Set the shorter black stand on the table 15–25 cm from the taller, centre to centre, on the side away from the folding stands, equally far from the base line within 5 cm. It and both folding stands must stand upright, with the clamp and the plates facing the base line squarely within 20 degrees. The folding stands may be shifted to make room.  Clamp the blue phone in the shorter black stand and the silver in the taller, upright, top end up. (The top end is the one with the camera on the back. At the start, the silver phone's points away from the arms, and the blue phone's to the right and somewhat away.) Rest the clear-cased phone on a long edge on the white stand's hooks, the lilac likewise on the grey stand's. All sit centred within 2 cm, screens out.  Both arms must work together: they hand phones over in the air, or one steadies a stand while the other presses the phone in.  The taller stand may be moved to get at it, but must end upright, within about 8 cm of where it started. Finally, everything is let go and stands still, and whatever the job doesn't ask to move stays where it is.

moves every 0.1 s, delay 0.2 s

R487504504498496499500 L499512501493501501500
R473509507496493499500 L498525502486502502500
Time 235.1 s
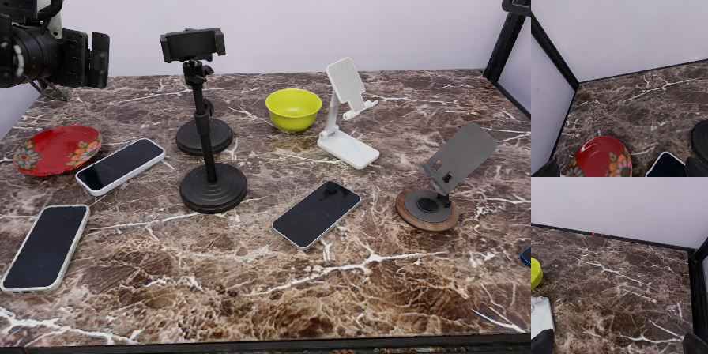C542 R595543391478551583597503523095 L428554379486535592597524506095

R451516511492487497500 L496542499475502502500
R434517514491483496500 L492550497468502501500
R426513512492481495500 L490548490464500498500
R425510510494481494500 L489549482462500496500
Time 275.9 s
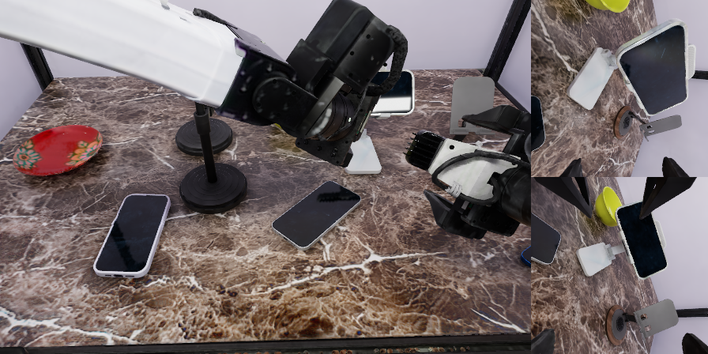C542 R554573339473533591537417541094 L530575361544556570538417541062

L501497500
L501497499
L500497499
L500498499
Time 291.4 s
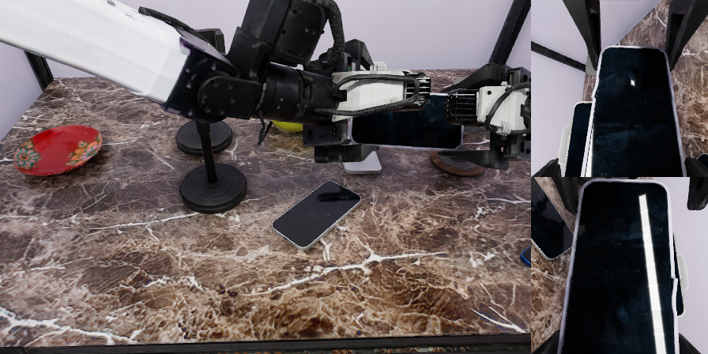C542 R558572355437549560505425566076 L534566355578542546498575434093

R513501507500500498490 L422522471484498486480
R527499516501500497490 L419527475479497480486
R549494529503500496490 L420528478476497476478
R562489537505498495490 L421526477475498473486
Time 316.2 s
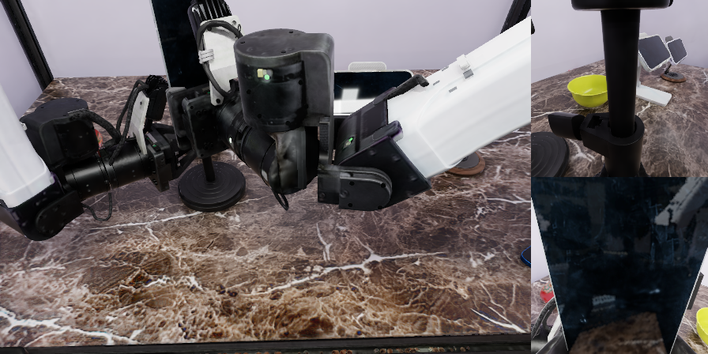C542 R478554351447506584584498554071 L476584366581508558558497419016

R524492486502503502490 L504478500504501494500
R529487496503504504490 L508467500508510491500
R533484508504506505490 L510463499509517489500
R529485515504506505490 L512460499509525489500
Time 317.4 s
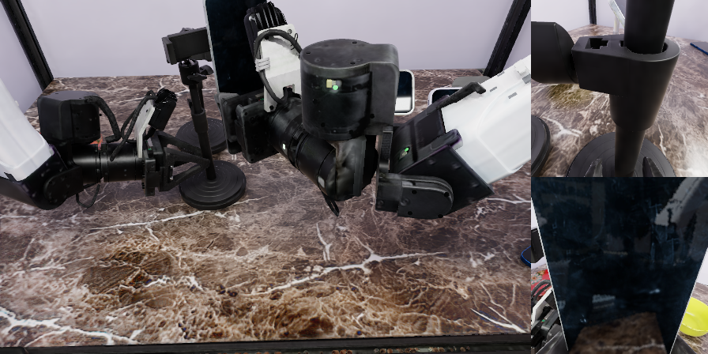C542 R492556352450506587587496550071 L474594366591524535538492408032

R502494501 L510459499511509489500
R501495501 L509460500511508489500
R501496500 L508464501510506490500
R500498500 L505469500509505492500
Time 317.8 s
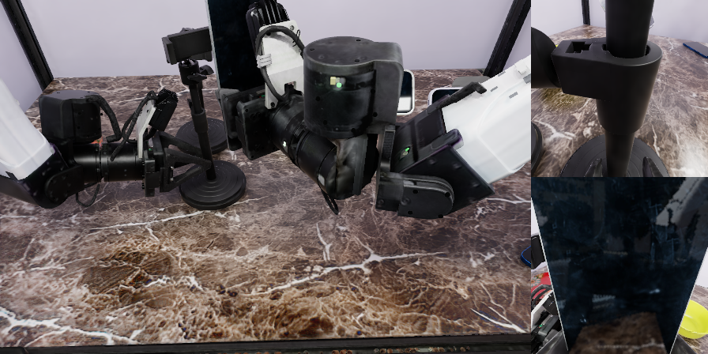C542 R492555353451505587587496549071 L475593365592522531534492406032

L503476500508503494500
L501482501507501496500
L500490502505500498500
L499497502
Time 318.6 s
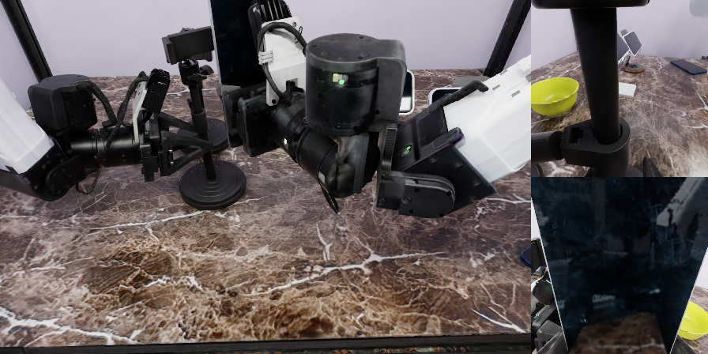C542 R493554353452504588588497548071 L477584365595512527528498404032

L500502501
L500502501
L500502501
L500502501
L500502501
L500502501
L500502503
L500501506
L500501505
L499502503
L498504500499500501467
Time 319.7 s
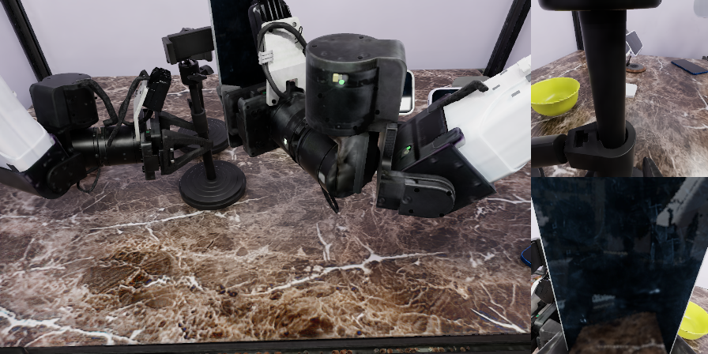C542 R493554353452504588588497548071 L477584366595512527528498404032

L498505500499500501467
L499504499499500500481
L499504499499500500481
L499504499499500500481
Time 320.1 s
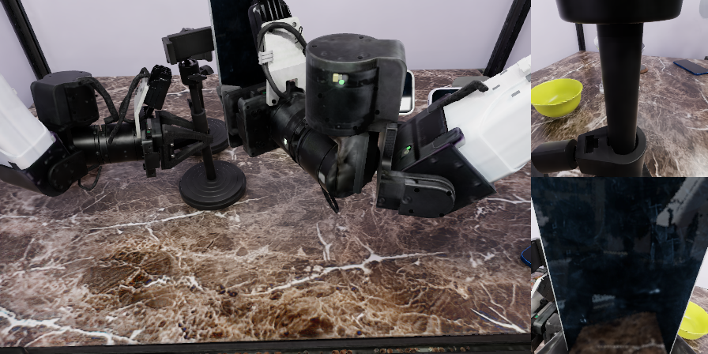C542 R492554353452504588588496548071 L477584367595512528529498404020

L499504499
L499504499
L499503500499496500490
L499502500499492500490
L498501500499486500490
L499501499499483500490
L499501499498480500490
L500500499498479499490
R498500503 L499500500497481499490
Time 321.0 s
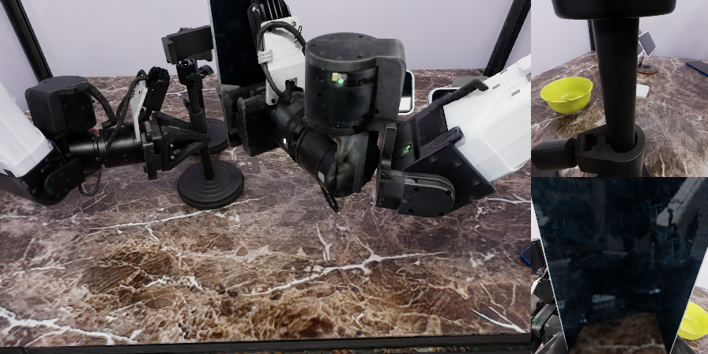C542 R492554353452504588588496548071 L476584368592512538538500408019

R497500507500501500490 L498500501497484499490
R495501509 L497500502499488500484
R496504512500503499490 L496500502499492500484
R498510511500503497490 L496505501500494500484
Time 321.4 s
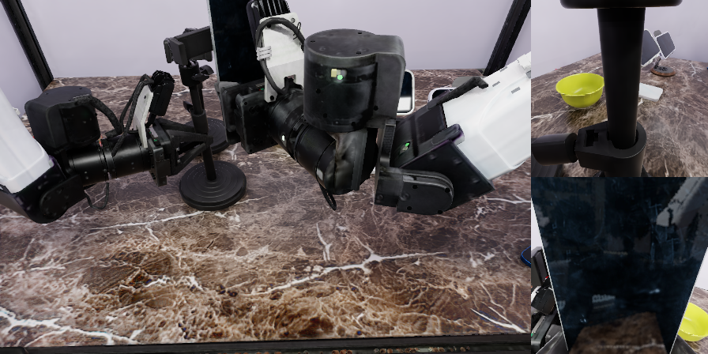C542 R492552353452503588588497548071 L477584367586512550551498414016

R499515509499502496490 L497509501500495500490
R500517506499501495490 L498509499500496500490
R500515505499501496490 L498508499500497501490
R501514505499501496490 L498509498499497502490
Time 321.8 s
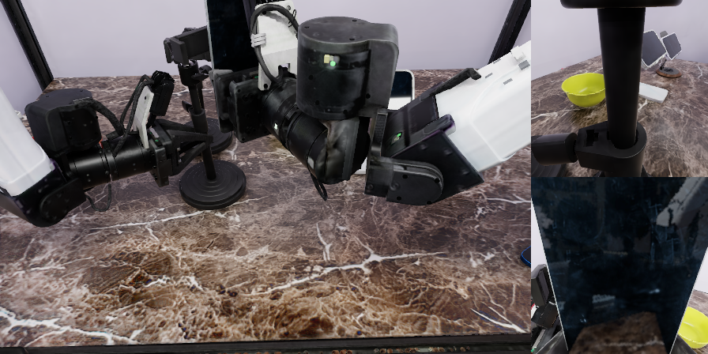C542 R491550355453502588588499547071 L476584368584511553554498416016

R501513505499501497490 L498509498499498502490
R501512505499501497490 L499509497499498502490
R501509503 L498509498499498502490
R500505501 L499509497499498502490
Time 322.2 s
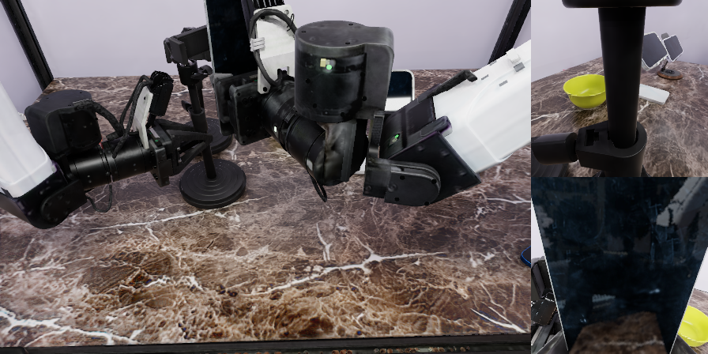C542 R491552355453503588588498547071 L476584368584510554554498416016

L499509498498498502490
L499509498498499502490
L500509499497500502490
L500509498497500502490
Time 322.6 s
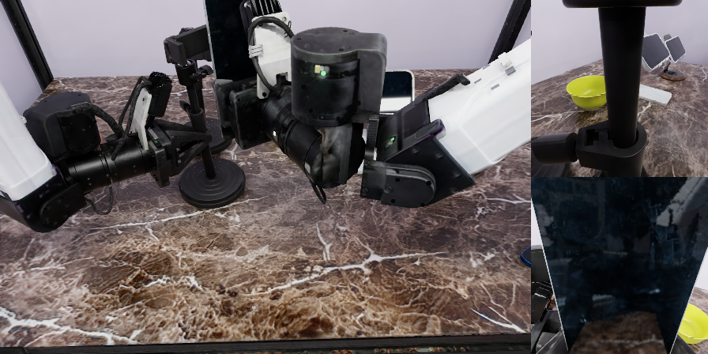C542 R491554356454504589589496546071 L476584368582509556556499417016

L500509498497500503490
L500509499497500502490
R494500500500504500490 L500509498497501502490
R487501501501507500490 L500509498497501502490
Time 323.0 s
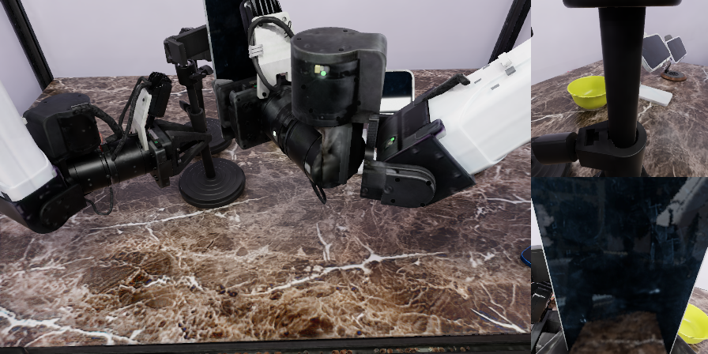C542 R491554356454504589589496546071 L476584368582509556557499418016

R482500503501508500490 L500509498497501503490
R483500505500508500490 L500509498497501503490
R487499504500506499490 L500509498497501503490
R490497505500504500490 L500509498497501503490
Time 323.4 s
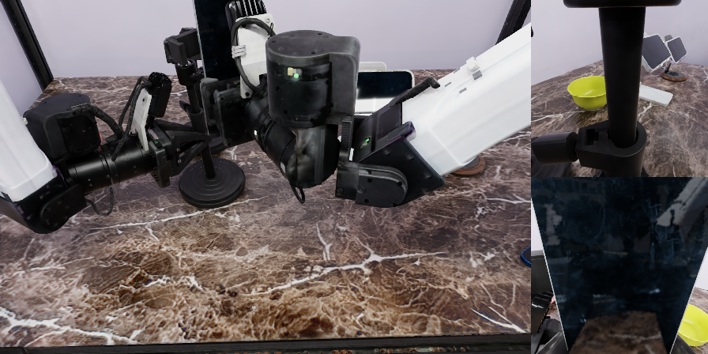C542 R487555358458504591591497542071 L476584368582509556557499418016

R494498502 L500508498497501503490
R496499500 L501507497498502503490
R493499496 L501507496499502503490
R489499494500499500490 L502507496499503503490
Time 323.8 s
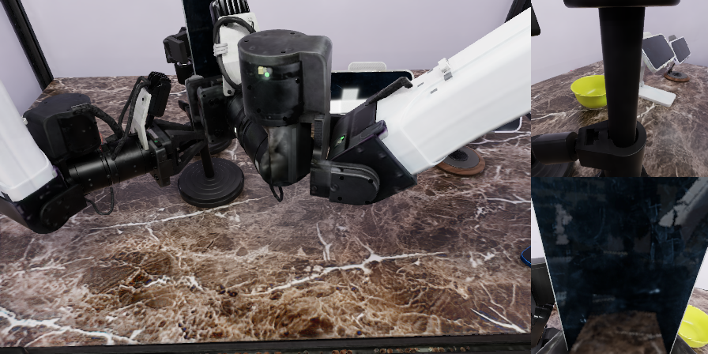C542 R484555360462503593593497538071 L475584369581509558558498419016

R485499492 L502507495499503503490
R483500490500497500490 L502507495499503503490
R481500488500496499490 L503507494499504503490
R480501488500495499490 L503506494499504502490
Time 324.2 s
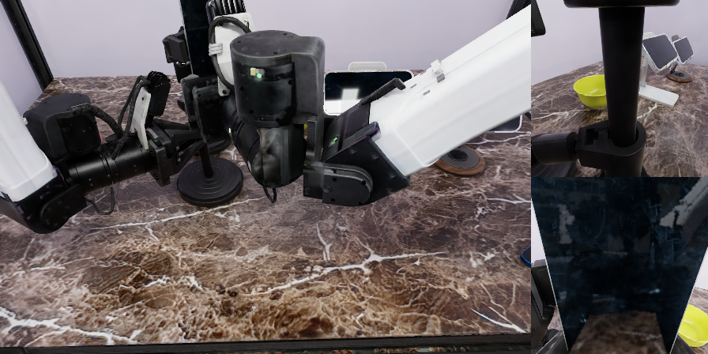C542 R483554359464503593593497536071 L475584369580509559560498420016

R479501487500494499490 L503507493499505502490
R475501485500493499490 L504507493499505503490
R473501483499491499490 L505508492498505503490
R471501480499490499490 L506508491498505503490
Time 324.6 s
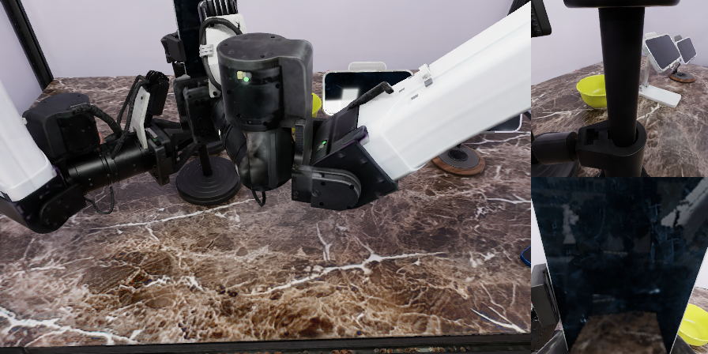C542 R482554359466502594594498534071 L474584370579509560561498421016

R474501481499490498490 L506507491499506503490
R477501482500490498490 L506507491499506503490
R479501482500490498490 L506507491499506503490
R480501483500490498490 L506507491499506503490
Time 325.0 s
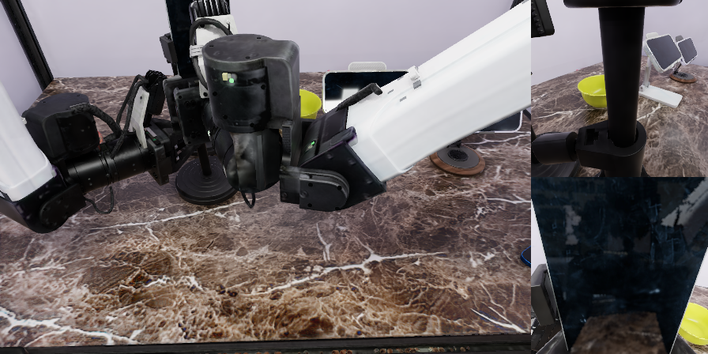C542 R479554359466502594594499534071 L474584370579509561561498421016

R480501483500490498490 L506507491499506503490
R480501483500490498490 L506507491499506503490
R481501483500490498490 L506507491499506503490
R482501484500491498490 L506507491499505502490
R484501486500491499490 L505507492498505502490
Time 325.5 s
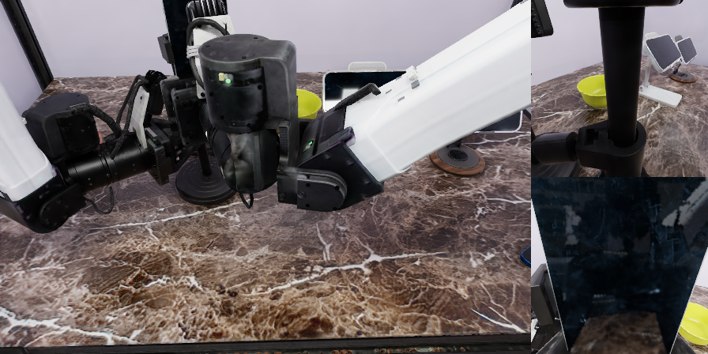C542 R479554358466503594594498534071 L474584370579509560561498420016

R486501489500492499490 L505507492498505502490
R490501492500493499490 L505507493498504502490
R494501495500496499490 L505507493497504502490
R497501498 L505508494497504502490
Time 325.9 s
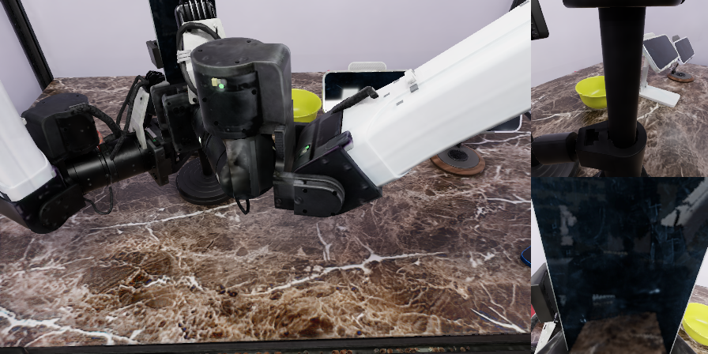C542 R476554355462503592592498539071 L474584370580509559560499420016

L504508494497504502490
L504508494496503502490
R502500501 L504508495496503502490
R502500501 L504508495496503502490
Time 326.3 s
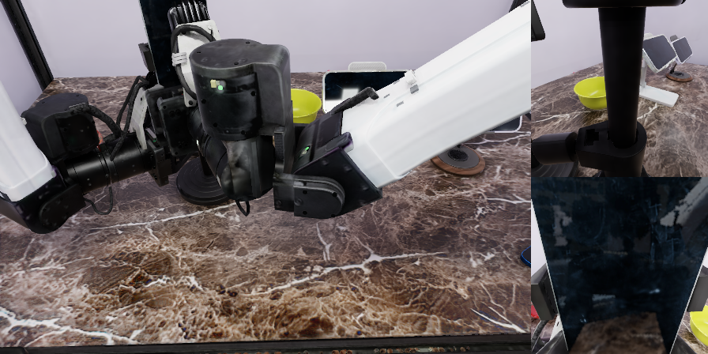C542 R474555354458503591591498542071 L475584369581508559559500419016

R503500501 L504508495496503502490
R503500501 L504508495496503502490
R502500501 L504508495496503502490
R502500501 L504508495496503502490
R502500501 L504508495496503502490
R502500501 L503508495496502502490
R502500504500498500490 L504508495496503502490
R501500508500495500490 L503508495496502502490
R501500507500495500490 L503508495496502502490
R501500507500495500490 L504508495496502502490
R503500506500497500490 L504508495496503502490
R504500506 L504508495496503502490
R504500506 L504508495496503502490
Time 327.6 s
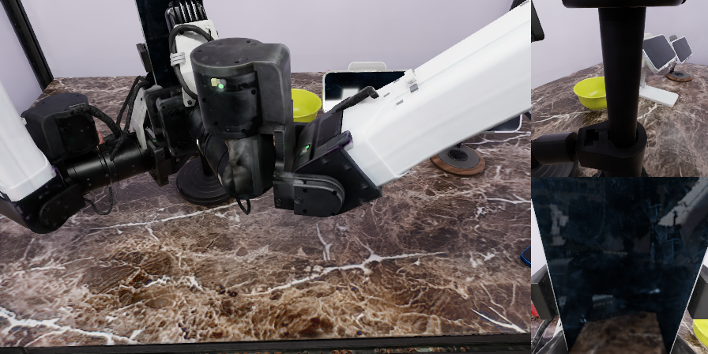C542 R473555354456504590590497544071 L475584369581508558559500419016

R504500506 L504508495496502502490
R504500505 L503508495496502502490
R505500504 L503508495496502502490
R506499504 L504508495496503502490
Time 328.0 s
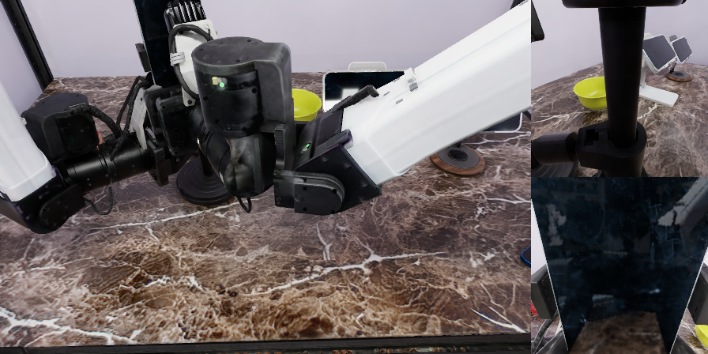C542 R473555355454504589589497546071 L475584369581508558559500419016

R505497504 L504508495496503502490
R505496504 L504508495496503502490
R504496503 L504508495496503502490
R504496503 L504508495496503502490
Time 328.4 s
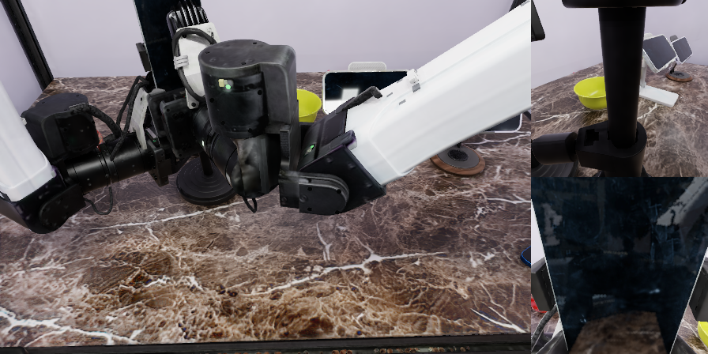C542 R473556355452504588588496548071 L475584369581508559559500419016

R504496503 L504508495496503502490
R504496503 L504508495496503502490
R501498503 L504508495496503502490
R499500502500504500490 L504508495496503502490
R499500502500504500490 L504508495496503502490
R499500502500504500490 L504508495496503502490
R499500502500504500490 L504508495496503502490
R499500502500504500490 L504508495496503502490
R499500502500504500515 L504508495496503502490
R499500502500503501515 L504508495496503502490
R499500502500502502513 L504508495496503502490
